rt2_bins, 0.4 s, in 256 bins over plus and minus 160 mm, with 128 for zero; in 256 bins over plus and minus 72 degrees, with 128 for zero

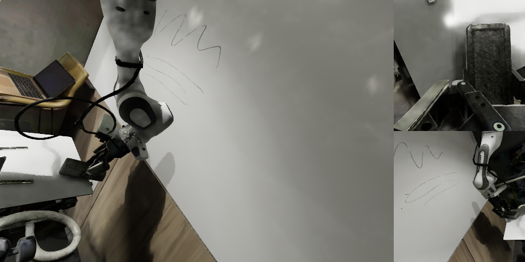R 411 -31 71, -41 18 -89, 45 89 -3, 49. Camera 151 -461 509, 84 49 -25, 54 -65 54

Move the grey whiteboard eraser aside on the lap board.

0 141 140 172 116 121 140 231
